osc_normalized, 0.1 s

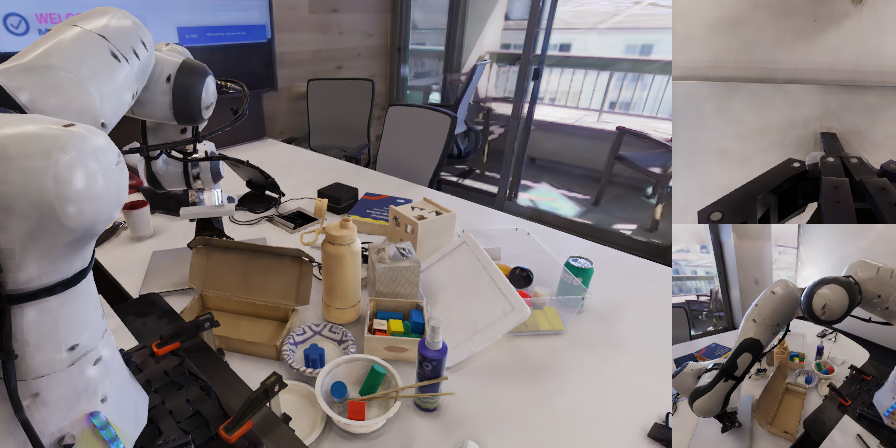R 408 442 32, -23 -34 -91, -85 52 2, 0. Camera -17 -467 638, 63 63 -45, 70 -71 -2

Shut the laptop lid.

[0.008, 0.014, 0.070, 0.035, -0.014, -0.014, 1.00]
